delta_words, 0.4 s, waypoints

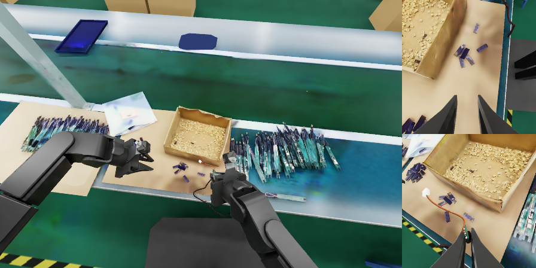R 40 534 155, -43 67 61, 90 27 33, 6. L -161 543 194, 62 78 4, 7 0 -100, 26. Base. Camera 620, 0 87 49, 100 0 0

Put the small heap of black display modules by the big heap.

R right 54 down 19 near 67 tipaway 2 ccw 8 tipleft 2 close 6 L right 5 down 7 near 23 tipaway 3 cw 12 tipleft 10 open 1 B500500501
